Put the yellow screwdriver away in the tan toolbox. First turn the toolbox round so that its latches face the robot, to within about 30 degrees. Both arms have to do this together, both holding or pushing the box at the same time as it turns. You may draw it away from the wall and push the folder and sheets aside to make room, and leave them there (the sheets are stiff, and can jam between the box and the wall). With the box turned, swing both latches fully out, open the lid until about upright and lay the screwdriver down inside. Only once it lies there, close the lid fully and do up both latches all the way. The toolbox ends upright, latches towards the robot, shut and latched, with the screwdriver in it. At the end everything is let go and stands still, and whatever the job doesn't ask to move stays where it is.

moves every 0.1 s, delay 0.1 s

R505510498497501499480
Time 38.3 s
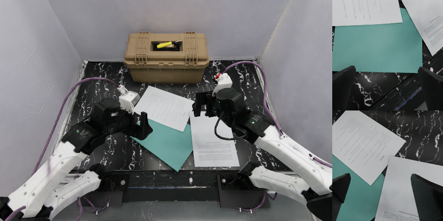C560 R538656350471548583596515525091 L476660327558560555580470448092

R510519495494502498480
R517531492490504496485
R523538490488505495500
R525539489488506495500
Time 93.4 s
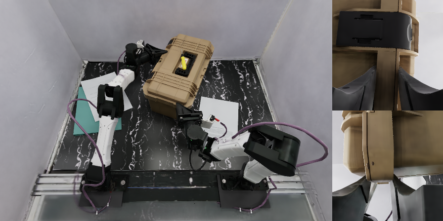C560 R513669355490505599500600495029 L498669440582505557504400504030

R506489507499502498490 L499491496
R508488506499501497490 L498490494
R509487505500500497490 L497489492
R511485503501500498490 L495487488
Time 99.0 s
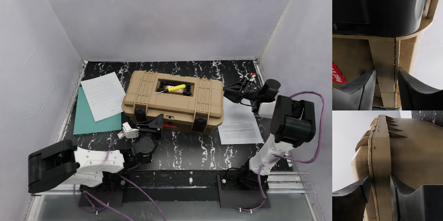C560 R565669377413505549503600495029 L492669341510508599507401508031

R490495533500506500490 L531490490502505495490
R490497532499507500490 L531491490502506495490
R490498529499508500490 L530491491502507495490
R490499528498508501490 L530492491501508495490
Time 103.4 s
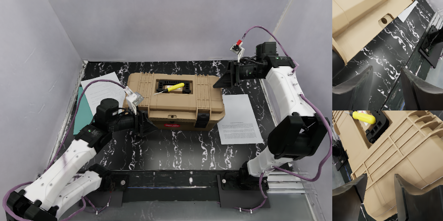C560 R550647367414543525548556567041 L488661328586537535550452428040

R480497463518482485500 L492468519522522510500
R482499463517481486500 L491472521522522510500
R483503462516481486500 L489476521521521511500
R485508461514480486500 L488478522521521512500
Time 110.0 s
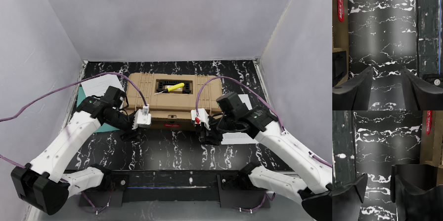C560 R533670316430571501503502600041 L474669318569572493494496400040

R501507500500503499500 L502506499
R501509498500503499500 L502509497
R501509498500503499500 L501509496
R501509500500503498500 L502508499
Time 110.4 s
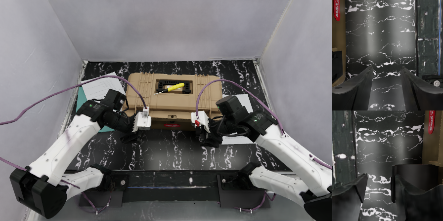C560 R533672315430571501503502600041 L474671317570572493495496400040

R501509501500503498500 L502507502
R501508502500503498500 L502506503
R501507502 L502504503
R501507502499502498500 L502503502
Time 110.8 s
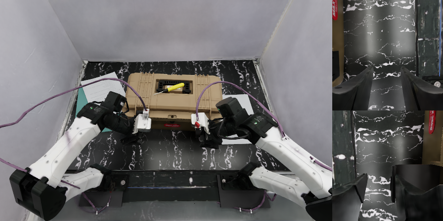C560 R533673315430571503504500600041 L474673316570571494495496400040

R501508502498502498500 L502502502
R501507502498502498500 L502502502
R501507502498502498500 L502502501
R502506502499502498500 L501501501
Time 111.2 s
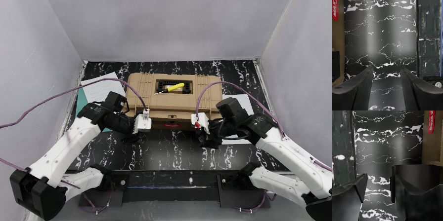C560 R533673315429571503505500600041 L475673317570572494495497400040

R502505501
R502505501
R502505500
R503504500
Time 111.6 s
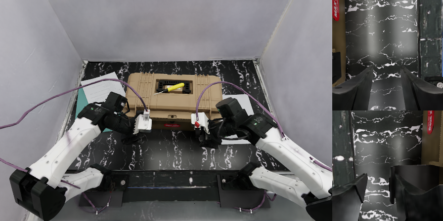C560 R532673315429571504505500600041 L475673317570572495494498400040

R503503499
R503503499
R503503499 L500491504
R503503499 L501481509
R503503499 L501463519
R502503499 L501448527
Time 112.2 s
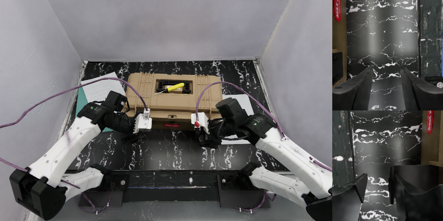C560 R532673315429571504506500600041 L475671318570572495494499400040

R502503499 L500451532500500500500
R502502499 L498461531
R502502499 L497480524497502501500
R502502499 L497490518496502501500
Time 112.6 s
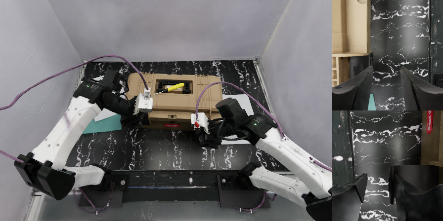C560 R532673315429571505506499600041 L477656330570572499496502400040

R502502499 L498496512497502500500
R503502499 L498495509498502499500
R502502499 L499494509
R502502499 L499493510
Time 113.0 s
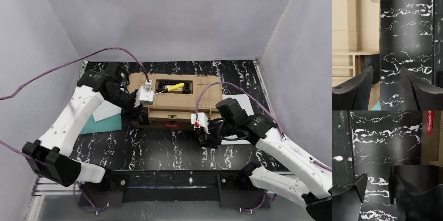C560 R532673315429571505506499600041 L476656335568573497496500400040

R503502499 L500494510
R502502499 L500494510
R502502499 L500495509
R502502499 L500495506499501498500
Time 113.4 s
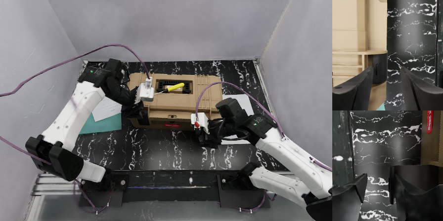C560 R532673315429571505506499600041 L476656338568573497495500400040

R502502499 L500495503499501498500
R502502499 L500494501499501497500
R502502499 L500494501499501497500
R502502499 L500494501499501497500
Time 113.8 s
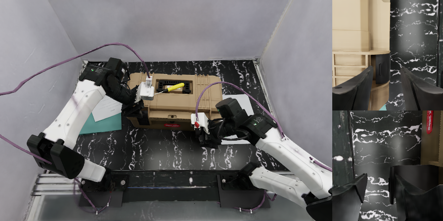C560 R532673315429571505506499600041 L476656339568573497495500400040

R502502499 L500495501499501498500
R502502499 L501497499
R502502499 L501499498
R502502499
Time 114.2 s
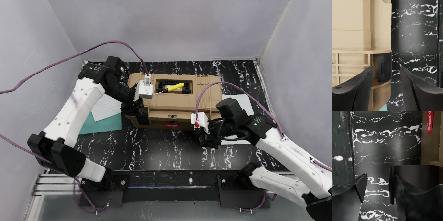C560 R532673315429571505506499600041 L476654340569572496495500400040

R502502499
R502502499
R502502499
R502502499
R502502499 L500505501
R502502499 L500509501
R502502499 L500514502
R502502499 L500517502
